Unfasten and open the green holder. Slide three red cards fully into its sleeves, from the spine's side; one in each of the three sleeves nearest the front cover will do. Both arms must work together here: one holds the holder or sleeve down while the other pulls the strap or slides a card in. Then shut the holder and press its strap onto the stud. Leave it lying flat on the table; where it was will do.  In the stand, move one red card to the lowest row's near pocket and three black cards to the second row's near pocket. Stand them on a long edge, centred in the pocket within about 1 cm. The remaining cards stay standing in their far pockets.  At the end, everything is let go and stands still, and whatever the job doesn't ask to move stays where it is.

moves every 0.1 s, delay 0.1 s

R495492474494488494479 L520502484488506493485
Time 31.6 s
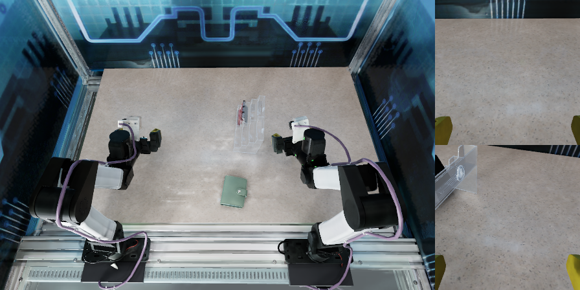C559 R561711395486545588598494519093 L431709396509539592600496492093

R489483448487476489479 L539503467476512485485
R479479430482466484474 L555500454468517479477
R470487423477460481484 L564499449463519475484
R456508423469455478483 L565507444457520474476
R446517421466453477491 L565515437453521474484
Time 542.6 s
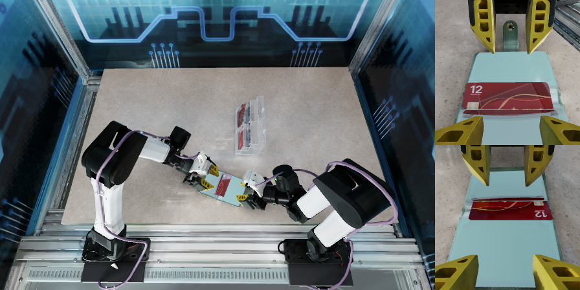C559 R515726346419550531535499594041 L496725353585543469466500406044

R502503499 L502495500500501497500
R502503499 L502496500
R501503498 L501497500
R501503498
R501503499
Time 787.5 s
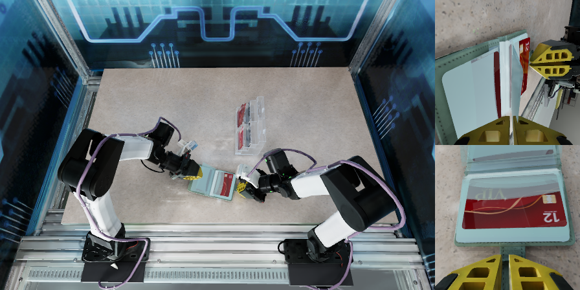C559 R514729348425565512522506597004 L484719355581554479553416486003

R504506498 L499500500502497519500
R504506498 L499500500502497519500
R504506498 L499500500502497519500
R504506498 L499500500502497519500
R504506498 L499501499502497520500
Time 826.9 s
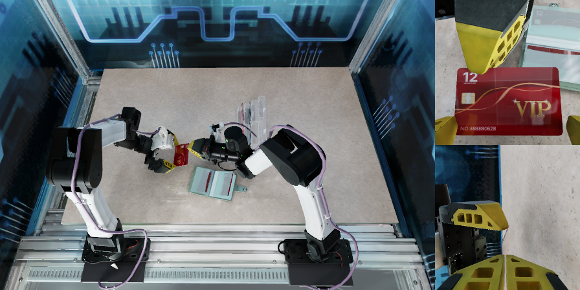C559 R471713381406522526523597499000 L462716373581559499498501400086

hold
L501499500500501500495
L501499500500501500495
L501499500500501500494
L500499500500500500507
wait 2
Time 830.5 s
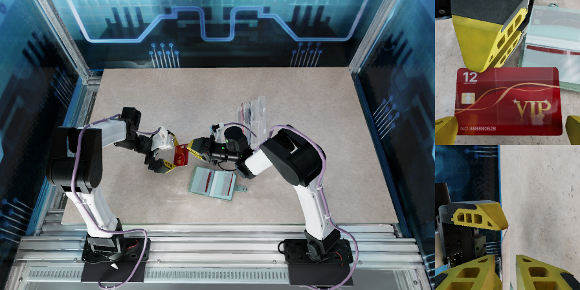C559 R471714380406522526523597499015 L462716373581559499498500400084

R512491497502500500505
R512489497502500501505
R513489496
R513489496
R513489496
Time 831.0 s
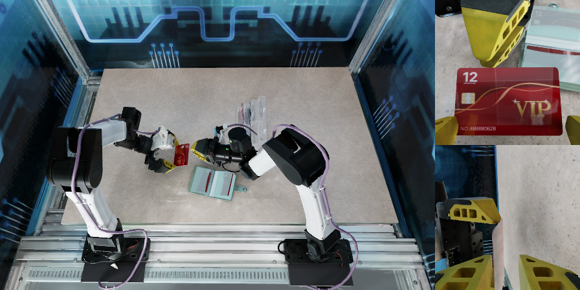C559 R475715379406524525524597498019 L462716373581559499498500400084

R510488497
R507488498503500501500
R505488498503500501500
R505489498
R505491498
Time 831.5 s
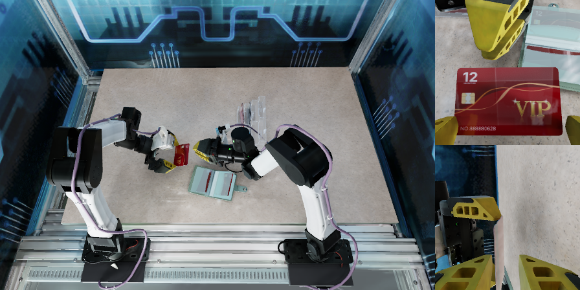C559 R477714379406524525524597498019 L462716373581559499498500400084

R505492498
R503493499
R502495499
hold
hold
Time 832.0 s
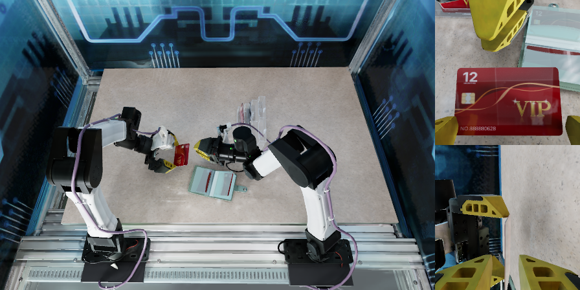C559 R478712378406523525523597500019 L462716373581559499498500400084

hold
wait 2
R506498492512494494500
R512495483524488488500
R517493476533483484507
R519494472538480481507
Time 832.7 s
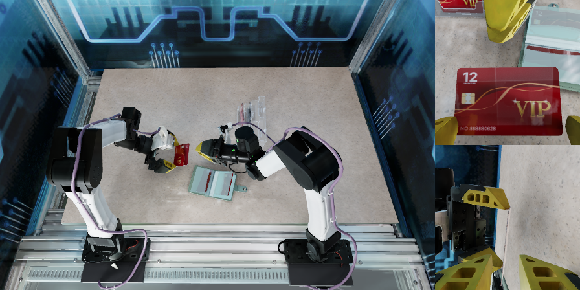C559 R480710376406525523529595514021 L462716373581559499498500400084

R522502469539479478508
R526510468538478476505
R530517468538478475506 L504500496501504505500
R534521469538478474500 L507499491501507510500
R539525468538478474506 L509500486501510515500
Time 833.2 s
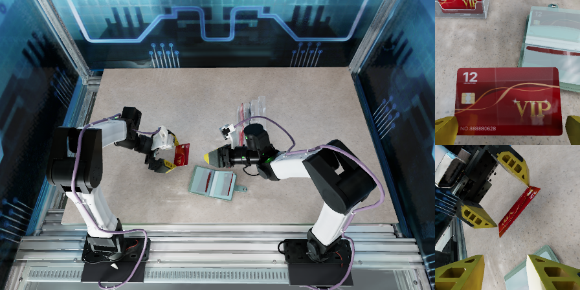C559 R489704366408536517538565566032 L463715373580560498497501400084

R543526468538478474500 L507502483500511519500
R545526469538478474506 L505504482500511521500
R546526470539479473500 L503506481500510522500
R536532476528484479500 L503508480500507519500
R528539481518489484500 L503509480500504516500
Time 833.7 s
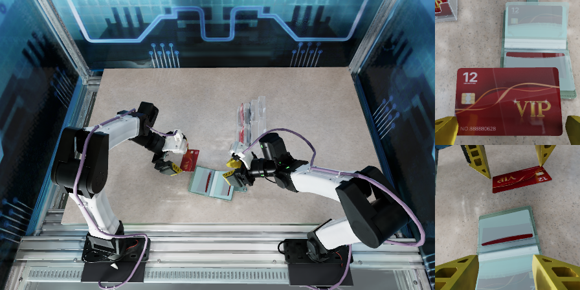C559 R503707355415550517530518594040 L469714368570571488482500402084

R517534490507494488500 L505511482501500512500
R509523496503497492500 L507513481500498511500
R503512502501499496500 L508517480500497510500
R502511501499501496500 L510518483501496509500
R502511501498501497500 L504515491501495507500
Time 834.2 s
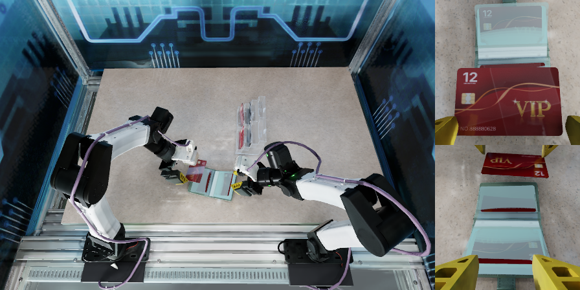C559 R510714350419556518521498598040 L475716359560578483475498403084

R502511500497501497500 L499511499502495506500
R501509500497501497500 L495508504503495505500
R501505500 L494508504503496505500
R500502501 L494508502502496504500
L493508502502497504500
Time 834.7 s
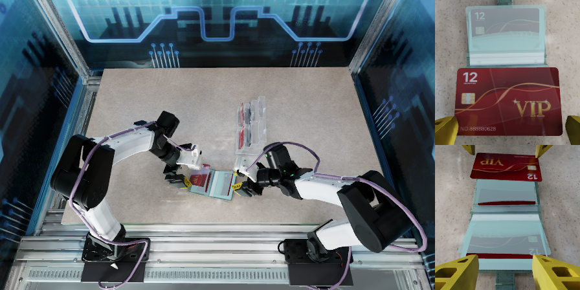C559 R510717351421559518522499598040 L477718357558580484476498403084

L494506501501498504500
L497503502501499503500
L499501501
hold
hold
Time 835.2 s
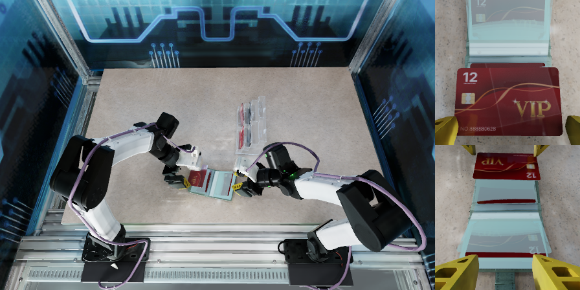C559 R510717351422559518522499598040 L476720358556582486479498402084

hold
R499498501
R499498501
R499498501
hold
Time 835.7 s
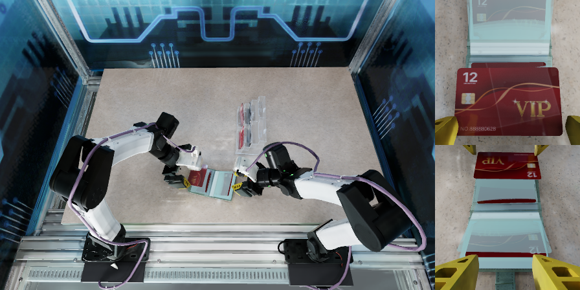C559 R510717351422560518522500598040 L476720358555582487479498402084

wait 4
R492504501 L501502499
R485507502 L503504499
R483511503 L505506499
R484508506503501502500 L506508499
R488505509505501503500 L506510499
R491504509506501504500 L506511499
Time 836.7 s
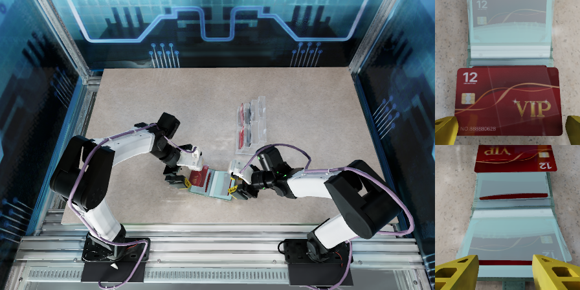C559 R507722350423563515521503598040 L477720358556582487478499402084

R493501506505501504500 L504511499
R494501504505500503500 L503511499
R496504502504500503500 L501510499
R497506500503500502500 L501510499
R499507499 L501510498
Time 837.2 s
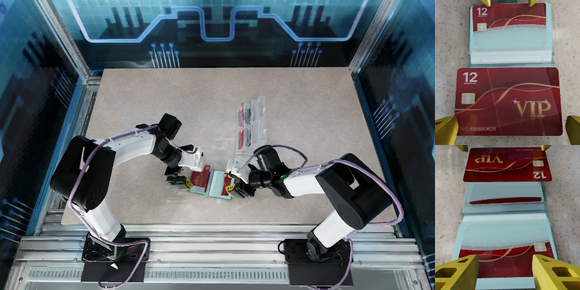C559 R505724352422561517522501598040 L478720357556582488479500402084

R499506498 L501510498
R500508497 L500509498
R501510495 L499507499
R502508494 L499504500
R502506494
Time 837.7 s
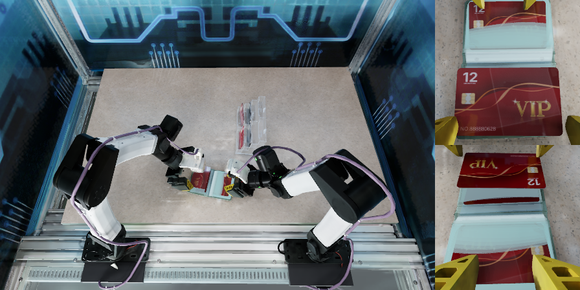C559 R504725353422559518522500597040 L478722357556582486479498402084

R502506494
R502506494
R502506494
R502506494
R502506495
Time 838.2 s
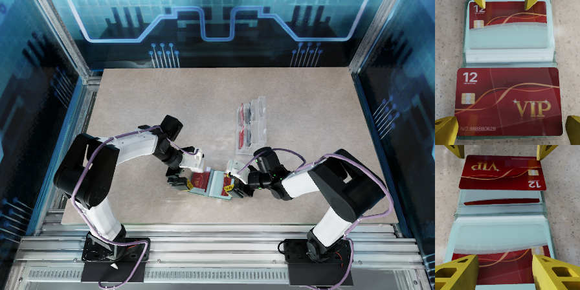C559 R504725353421558519522498597040 L478723357556582486479498402084

R503506496
R503506496
R503505496498500498500
R503505496498500498500
R503505497498500498500
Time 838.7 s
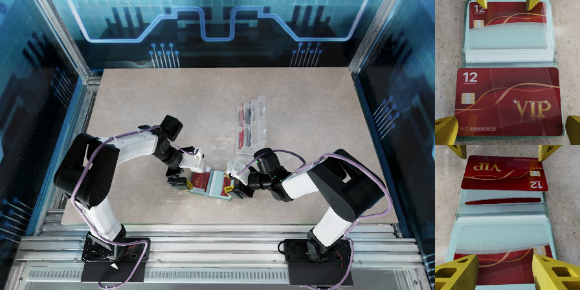C559 R504726353420557519522498598040 L478723357555582486479498402084

R503505497498500498500
R503505497498500498500
R503505497
R502504497
R502503498
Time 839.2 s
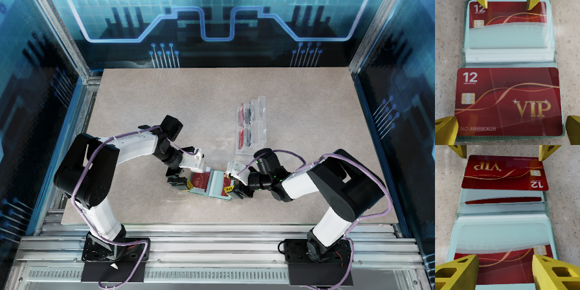C559 R504726353420557519522498598040 L478723357555582486479498402084

R502503498
R502503498
R502503498
R501503498
R501503498
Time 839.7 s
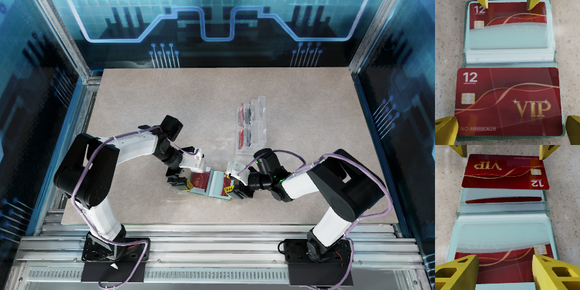C559 R504726352420557519522498598040 L478723357555582486479498402084

R501502498
R501502498 L505500498501499499500
R501502498 L509501497502498499500
R501502498 L512501496503498499500
R501502498 L513498499504497499500
R501502498 L510495503505497498500
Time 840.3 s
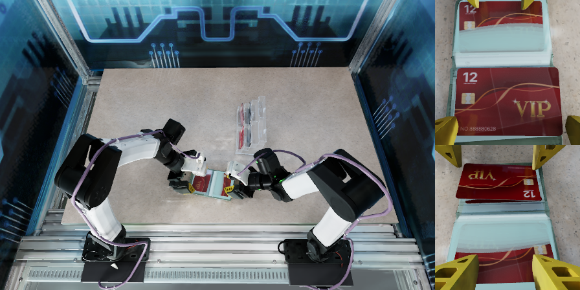C559 R504726352420557519522498598040 L480725355555582486479497402084

R501502498 L509493505504497498500
R501502498 L509492505504498498500
R501502498 L510492504504498498500
R501502498 L510492504503499498500
R501502498 L509493503503498498500
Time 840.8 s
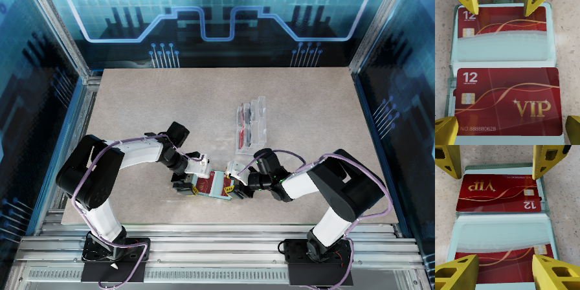C559 R504726352420557519522498598040 L482726354555583488480499402084

R501502498 L509493503503498498500
R501502498 L507493503503499498500
R501502498 L506493504502499498500
R501502498 L505492504
R501502498 L505492504
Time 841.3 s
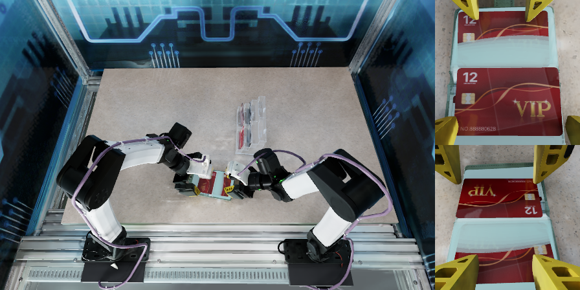C559 R504726352420558519522498598040 L483726354555583489481500402084

R501502498 L505492504
R501502498 L505492504502499498500
R501502498 L505492504502500498500
R501502498 L505492504502500498500
R501502498 L504492504502500498500
R501502498 L504492504502500498500
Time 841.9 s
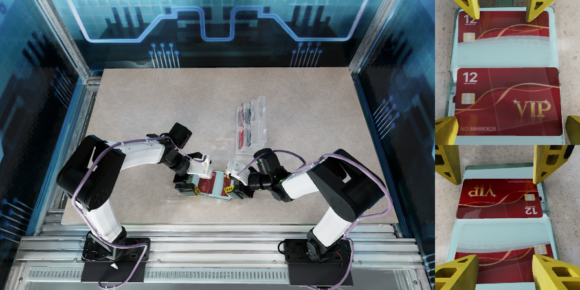C559 R504726352420558519522498598040 L483726354555583489481499402084

R501502498 L504493504502500498500
R501502498 L504493504502500498500
R501502498 L504493504502500498500
R501502498 L504493504502500498500
R501502498 L504493504502500497500
R501502498 L504494504501500497500
R501502498 L504494503501500497500
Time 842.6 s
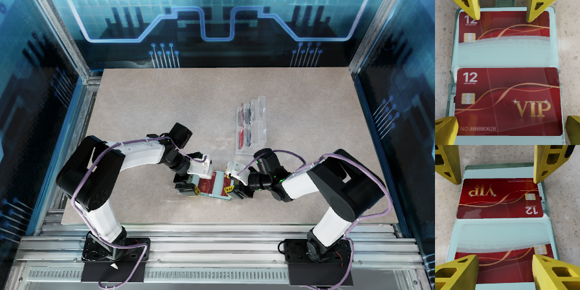C559 R504726352420557519522498598040 L484726354554583490481500402084

R501502498 L504494503
R501502498 L504494503
R501502498 L502495503
R501502498 L500495503
R501502498 L498496502
R501502498 L497497502
R502503498 L495498502
R502503498 L494500501
R502503498 L495501499
R501502499 L493508495
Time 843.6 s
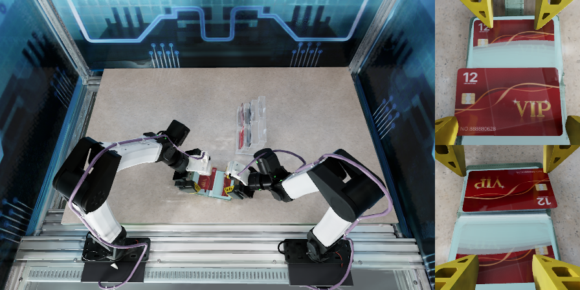C559 R504726352420557519522499598040 L484723356557582492482503402084

R501502499 L489517490496502505500
R501502499 L488519489496502506500
R501502499 L487520489496502506500
R501502499 L487520489496501506500
R501502499 L487520489496501506500
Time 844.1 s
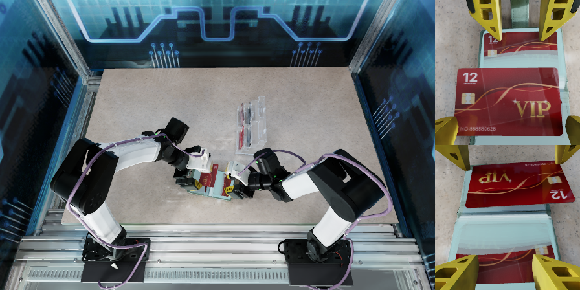C559 R504726352420558519522499598040 L485720358561579494482507402084

R501502499 L488519489495501506500
R501502499 L489518490495500506500
R501502499 L492515492496500505500
R501502499 L493511494497499505500
R501502499 L495507496498499504500
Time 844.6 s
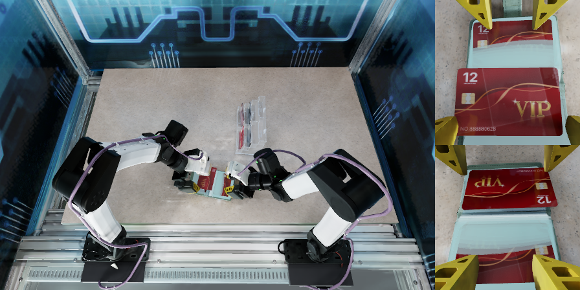C559 R504726352420558519522499598040 L483724356559581492480504402084

R501502499 L497503499
R501502499 L499502499
R501502499
R501502499
R501502499
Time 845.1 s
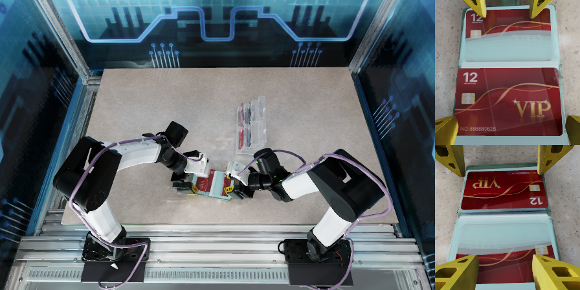C559 R504726352420558519522499598040 L482725355556582491481503402084

R501502499
R501502499 L502496500
R501502499 L503493500498500500500
R501502499 L505492500
R501502499 L509491502
R501502499 L511491505
R501502499 L512492506
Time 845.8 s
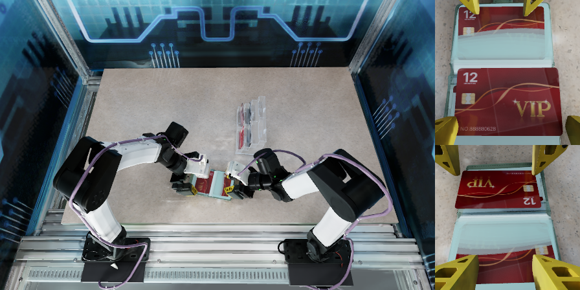C559 R504726352420558519522499598040 L482725354555583489481499402084

R501502499 L510495506
R501502499 L509496507502499498500
R501502499 L508495508503499498500
R501502499 L508494509503499497500
R501502499 L508494508503499497500
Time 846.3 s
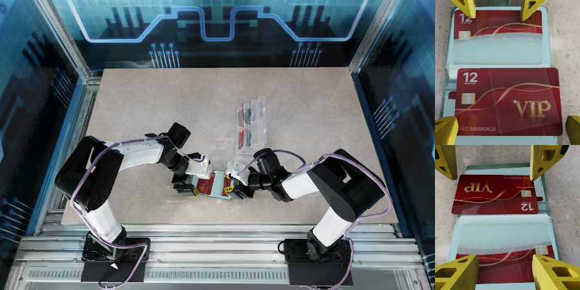C559 R504726352420558519522499598040 L482726353554583487481498402084

R501502499 L507494508503499497500
R501502499 L507494508503500497500
R501502499 L507494507503500498500
R501502499 L506494506503500498500
R501502499 L506495506502500498500
